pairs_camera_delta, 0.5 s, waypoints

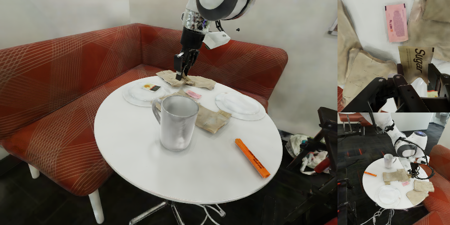R 51 -142 629, -20 75 63, -58 43 -69, 40. Camera 341, 8 -79 -60

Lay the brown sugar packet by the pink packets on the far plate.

position x=-146 y=+13 z=-31 rotation rx=+3.5 ry=-5.5 rz=-1.9 grip=-40
